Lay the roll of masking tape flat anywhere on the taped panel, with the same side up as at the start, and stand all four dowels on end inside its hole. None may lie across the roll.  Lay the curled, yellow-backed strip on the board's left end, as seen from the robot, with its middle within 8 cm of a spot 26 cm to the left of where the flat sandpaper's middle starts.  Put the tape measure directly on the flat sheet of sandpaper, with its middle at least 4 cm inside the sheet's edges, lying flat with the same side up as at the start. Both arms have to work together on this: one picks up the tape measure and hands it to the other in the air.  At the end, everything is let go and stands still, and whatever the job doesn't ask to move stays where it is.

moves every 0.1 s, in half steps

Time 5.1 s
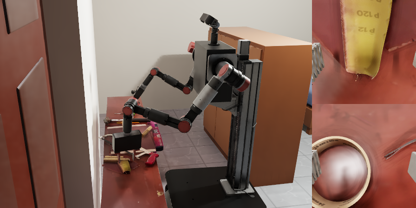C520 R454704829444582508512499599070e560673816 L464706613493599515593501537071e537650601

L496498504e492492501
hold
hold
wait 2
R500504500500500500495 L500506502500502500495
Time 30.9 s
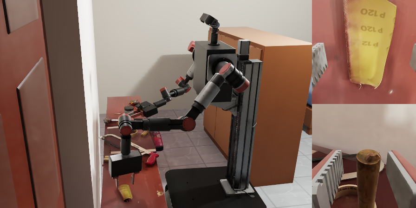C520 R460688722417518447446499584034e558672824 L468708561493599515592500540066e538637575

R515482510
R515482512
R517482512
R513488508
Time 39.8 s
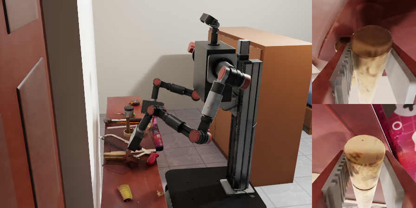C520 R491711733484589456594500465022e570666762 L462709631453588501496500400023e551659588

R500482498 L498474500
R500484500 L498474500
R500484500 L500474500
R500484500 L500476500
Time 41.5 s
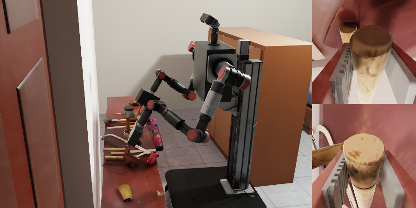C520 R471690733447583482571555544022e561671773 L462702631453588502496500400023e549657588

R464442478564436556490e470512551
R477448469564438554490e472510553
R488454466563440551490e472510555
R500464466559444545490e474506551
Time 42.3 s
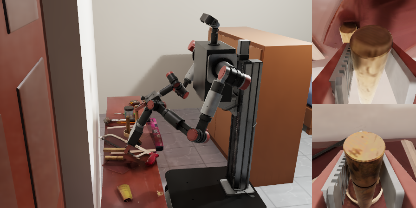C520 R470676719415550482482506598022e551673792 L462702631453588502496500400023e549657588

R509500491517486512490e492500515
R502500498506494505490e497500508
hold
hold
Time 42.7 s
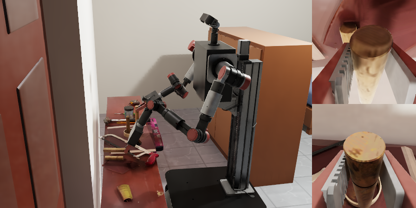C520 R470676719414547480477500597022e550673795 L462702631453588502496500400023e549657588

hold
hold
R496504500500500500507
R490506499
R484510500
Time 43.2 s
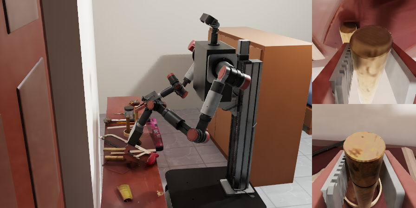C520 R469677718414547480477499597023e550673795 L462702631453588502496500400023e549657588

R480514500
R478516500
R478516500500502498500
R488518501
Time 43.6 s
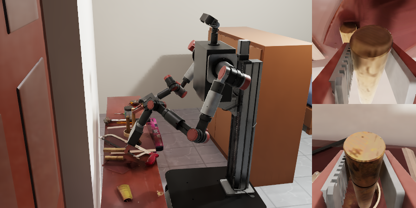C520 R464681719414548481478499598023e548673795 L462702631453588502496500400023e549657588

R498522500
R502526500
R502526500
R502524502
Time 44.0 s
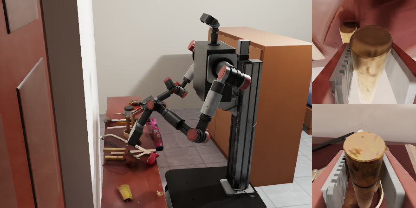C520 R464685718414547481478500597023e549673796 L462702631453588502496500400023e549657588

R502522502
R502520502
R502518500
R500512500
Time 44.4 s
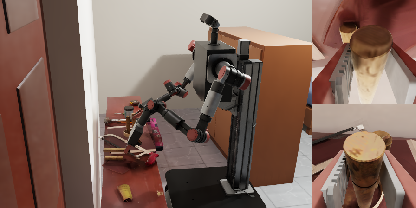C520 R465689718414547481478500597023e551674797 L462702631453588502496500400023e549657588

R500508500
R500504502500500500514
R500502502500500500512
R500502500500500500505
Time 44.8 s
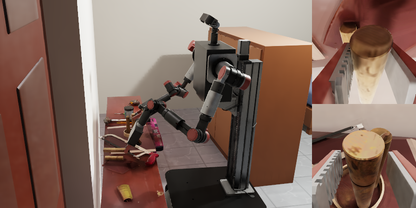C520 R465690719414547481478499597035e551674798 L462702631453588502496500400023e549657588

hold
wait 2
R504496500
R508492501
R512484503
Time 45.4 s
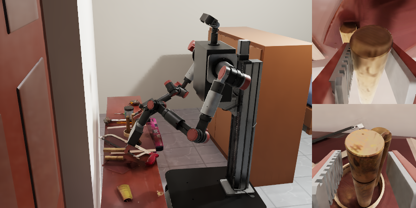C520 R466689719414547481478500598035e551674798 L462702631453588502496500400023e549657588

R514480504
R510478501500500500535
R508476501500500500535
R508474503500500500526
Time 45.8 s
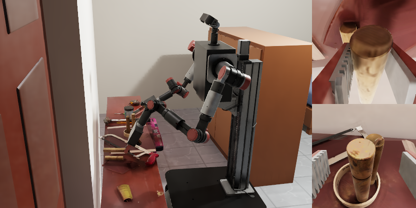C520 R468684720414548481478499598062e552674797 L462702631453588502496500400023e549657588

R508474501500500500513
R506474501
R506474501
R506474501
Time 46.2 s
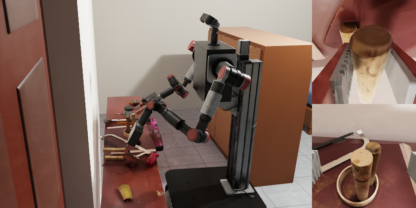C520 R470679720414548481478499598069e551673796 L462702631453588502496500400023e549657588

R506474501
R506474503
R506474501
R506474501
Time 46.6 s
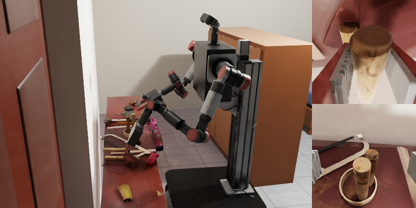C520 R471673721414548481478499598069e550673794 L462702631453588502496500400023e549657588

R508474501
R506480501
R504484500
R502492500
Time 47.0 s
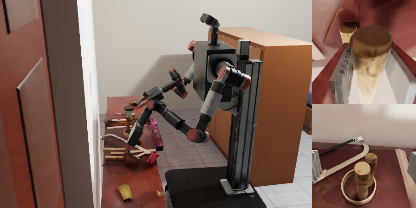C520 R472670721414548481478499598069e549673793 L462702631453588502496500400023e549657588

hold
hold
hold
R493504509e500500504
R476510534502508496500e497500508
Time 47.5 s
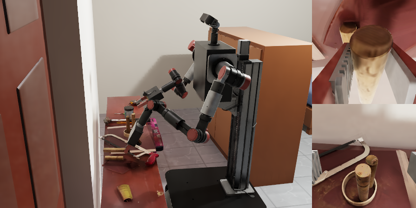C520 R471670722414548482479500598069e549673793 L462702631453588502496500400023e549657588

R454520569503518490500e495498509
R436530604506526487500e494498517
R429538635506532485500e493498523
R427542663504538482500e493498529
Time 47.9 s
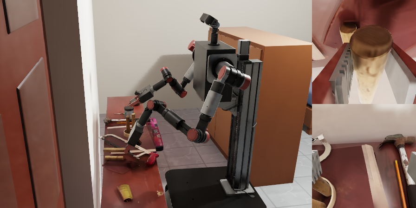C520 R457676746418557501500497600069e548672797 L462702631453588502496500400023e549657588

R432548690504542478500e490496533
R445548705503544476500e490494537
R462546717499546476500e490492539
R482544717495546475500e491492541
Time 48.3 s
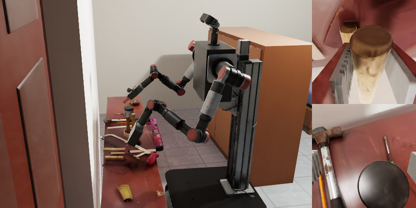C520 R447686791434570527532494595069e545671805 L462702631453588502496500400023e549657588

R500542713491544477500e491490543
R515538703488542479500e493488545
R528530684486540482500e491488543
R536524661484536484500e493488542
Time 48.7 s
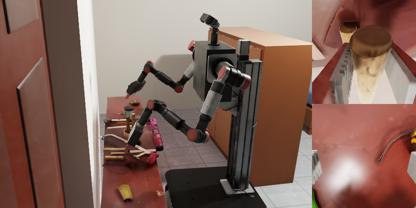C520 R451694833456582536558495581069e544668814 L462702631453588502496500400023e549657588

R541520639483530488500e494488538
R541516615485526490500e498490532
R535512586487520492500e497490526
R527508561488516497500e498492520
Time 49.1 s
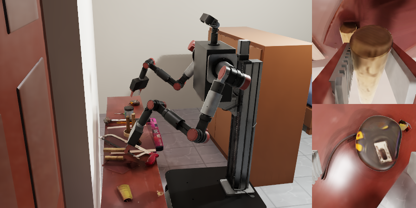C520 R459698856468589533572499570069e543666820 L462702631453588502496500400023e549657588

R516504534494508499500e501496512
R505502513e500498504
hold
hold
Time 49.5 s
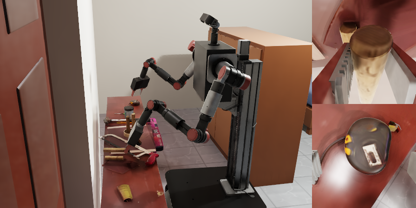C520 R460698859469589532573500568069e543666821 L462702631453588502496500400023e549657588

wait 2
L506492517506498497490e493498505
L526474559519498488490e483492512
L553448605535500478490e469484521
L574426627539504472490e463478526
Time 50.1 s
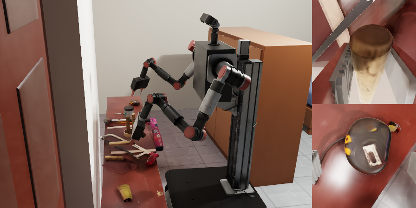C520 R460698859469589532573500568069e543666821 L470695647464592518498518402023e545655591

L589418625536510470490e463476528
L585426600527512473490e469478525
L558452559516510484490e480486516
L522480523505504494490e493494505
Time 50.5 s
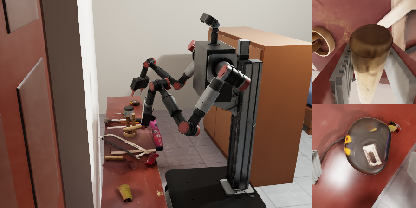C520 R460698859469589532573500568069e543666821 L485681665480591536496536407023e539651595

L504496504
hold
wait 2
L494500501502496498490e500500500
L479498508509486493490e497498510
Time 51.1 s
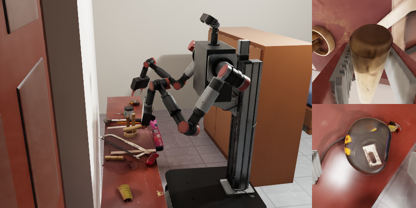C520 R460698859469589532573500568069e543666821 L484681665481591536500537407023e538651596

L460494516515474488490e492496521
L445490526522462480490e486494533
L436490533529452473490e483492542
L431490541536446466490e482488548
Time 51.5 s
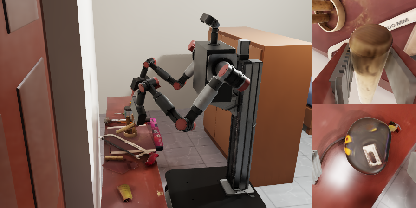C520 R460698859469589532573500568069e543666821 L471680671483587547536550421023e536649603

L432490549541444458490e480484554
L437490557544442451490e481482560
L448492567544444447490e483480562
L459492574547448443490e485478561
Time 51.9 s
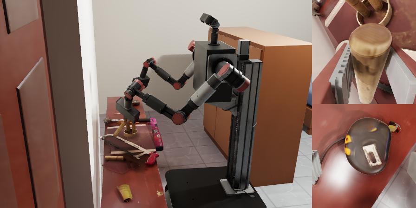C520 R460698859469589532573500568069e543666821 L458678684489573568582546465023e532646616

L473490581547456441490e487478559
L487490583543462442490e490476557
L497490580536470450490e494480550
L502492571529478457490e496482540
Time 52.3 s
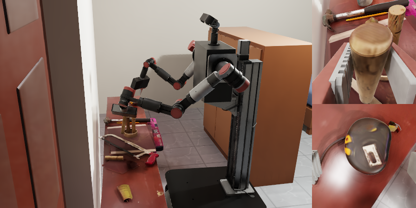C520 R460698859469589532573500568069e543666821 L456677700494553584599513499023e530641626

L504492553520484466490e497484530
L504492533512492479490e498492518
L503498512505498492490e499498506
hold
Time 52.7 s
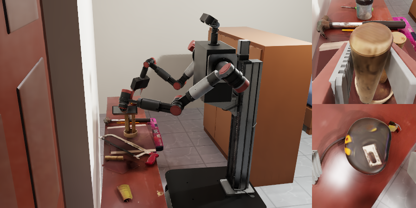C520 R460698859469589532573500568069e543666821 L456676706496547588600499505023e529639630

hold
hold
hold
L501504506500500500507
L501506510
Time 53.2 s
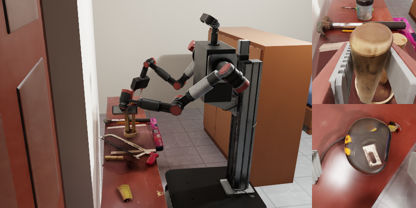C520 R460698859469589532573500568069e543666821 L456676707496547588600499505023e529639631

L500510518
L502512522
L501512524498500500500
L499512524
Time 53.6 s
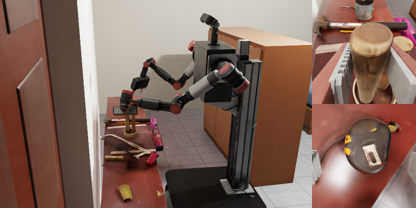C520 R460698859469589532573500568069e543666821 L457679712496548588600499506023e529638632

L500516518
L499520508
L498522502
L496522498
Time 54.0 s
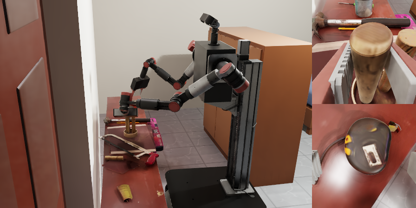C520 R460698859469589532573500568069e543666821 L457684714496548588600499505023e527635633

L496522498
L496520500
L498518498
L498516498
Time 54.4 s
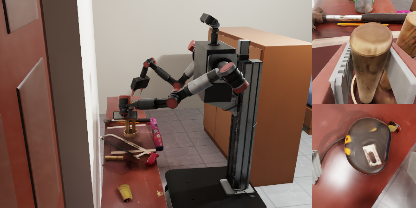C520 R460698859469589532573500568069e543666821 L456688714496548588600499505024e525630632

L498510500
L498504500
L500504500498502500514
L498500500498502500511
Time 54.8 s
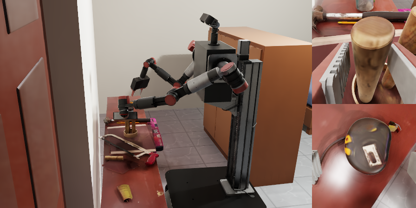C520 R460698859469589532573500568069e543666821 L456689713496548587600500505033e523627632

hold
hold
hold
hold
L500496496
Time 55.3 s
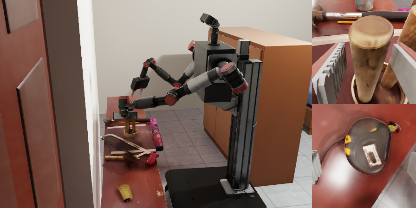C520 R460698859469589532573500568069e543666821 L456689713496549587600499505035e523626631

L501492492
L499486488
L500482486
L500476486e538576498
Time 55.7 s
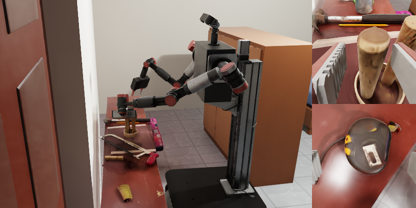C520 R460698859469589532573500568069e543666821 L455684711497548588600499504035e523628631

L501478490e536570498
L507484493
L503478490
L503482494
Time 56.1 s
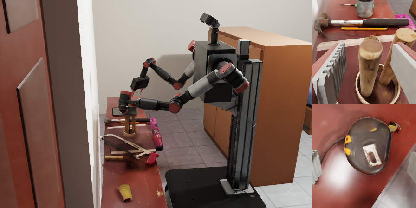C520 R460698859469589532573500568069e543666821 L456680709496548588600500505035e528636630

L500488496
L500494498
hold
hold
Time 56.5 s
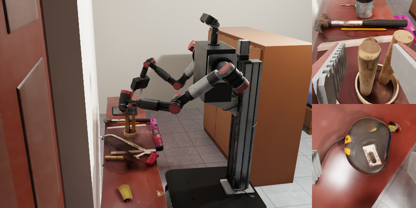C520 R460698859469589532573500568069e543666821 L456679708496548587600500505035e528637629

hold
L497508488495502508500e503506494
L487534450479508524500e504514478
L475566401459518544500e505520458
L468584358439528560500e507526440
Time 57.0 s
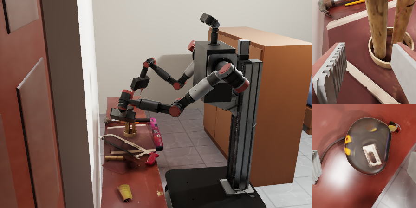C520 R460698859469589532573500568069e543666821 L452688693490565575597524492035e529640623

L467588331424540568500e514532429
L474578322418554569500e517532421
L481560325412564567500e524530416
L495542346413570559500e527526419
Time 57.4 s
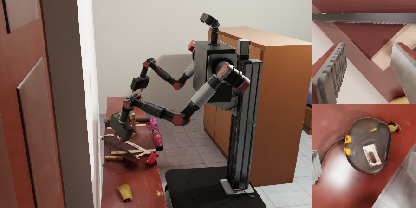C520 R460698859469589532573500568069e543666821 L447703657471590532559543432035e533647607

L508528374418574547500e529522423
L519518405425572538500e530516429
L525512436439562527500e529512441
L526508463456546517500e521508458
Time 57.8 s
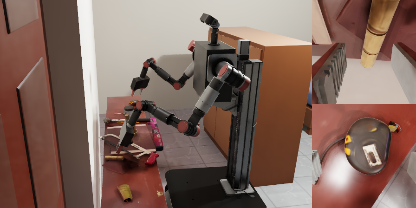C520 R460698859469589532573500568069e543666821 L451706639455589504507508401035e539650594

L516504482475528509500e515504474
L507502493492510503500e505502491
hold
hold
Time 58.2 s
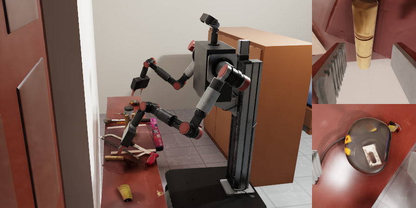C520 R460698859469589532573500568069e543666821 L452707637453588501498500400035e540651591

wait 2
R500506498 L500504502500500500507
R502512498 L500506502500500500507
R504520498 L500508502
R504524498500502500500 L500510502e514520518
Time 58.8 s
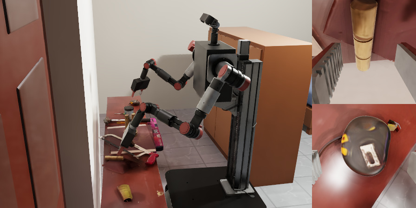C520 R461701859469589533573500568069e545667821 L452708637453588501498500400041e541651591

R506526497 L500512504500502500500e516522522
R506526497 L501516506
R504528496 L502516504
R504526496 L502514502
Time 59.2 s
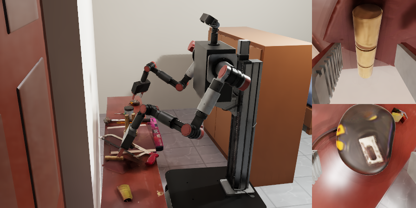C520 R462706858469589533573500568069e547668820 L452711637453588501498500400041e543654594

R502528498 L500516502
R498526502 L500514502
R498526502 L500512502500502500500e511514511
R500526502 L500514500e513514513
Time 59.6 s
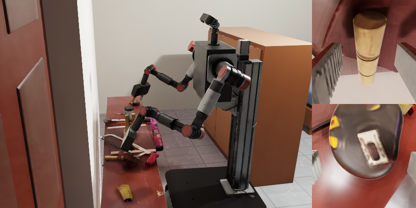C520 R461712859469589533573500568069e549669819 L452714638453588501497500400041e544656595

R500526502 L502514500
R500526502 L502512502
R495520506 L500512500
R491514511 L500510500
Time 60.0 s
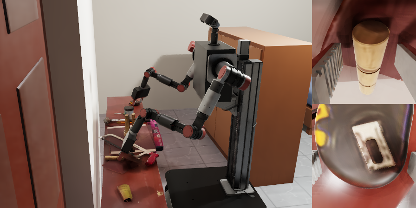C520 R461718859470590533573500568069e550669819 L452717638453588501497500400041e545657596

R491510511 L500508500
R491506507 L500506500
R496502504500502500490 L500504500500500500490
R498500502500502500490 L500500500500500500490
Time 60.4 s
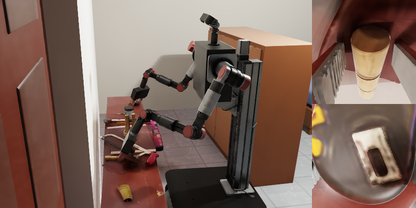C520 R460719860470590533573500568067e549669819 L452718638453588501497500400035e545657596

R500500500500500500481 L500500500500500500481
R500500500500500500490 L500500502500500500481
R500500500500500500490 L500500500500500500483
R500500500500500500490 L500500500500500500485
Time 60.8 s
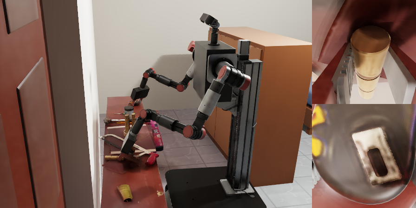C520 R460719860470590533574500568067e549669819 L452718638453588502497500400022e545657597

L500500500500500500490
L500500500500500500490
R500490500 L500494500500500500490
R500482500 L500488500
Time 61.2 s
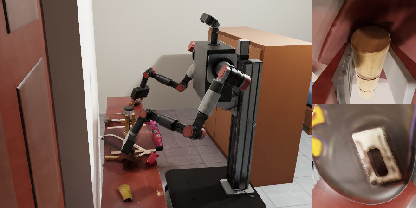C520 R460718860471590533574500568067e549669819 L452717638453588501497500400022e545657597

R500476500 L500484500
R500474500 L500484500
R500472500 L500484500
R498470500 L500482500
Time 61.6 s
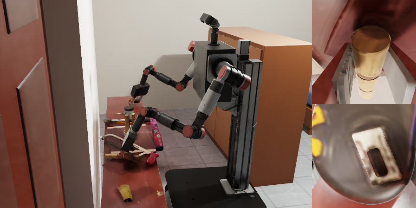C520 R460712860470590533574500567067e547668820 L453714638453589501497500400022e544657596

R498472500 L500480500
R500472502 L500480500
R500472502 L500484500
R500472500 L500484500
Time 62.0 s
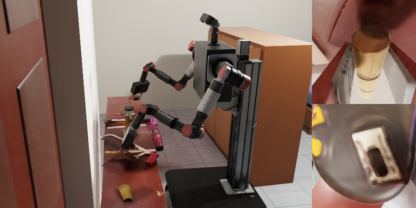C520 R460706860470590533574500567067e545667821 L453710638453588501497500400022e543656596

R500474500 L500484500
R498476502 L498486500
R498486500 L498492500
hold
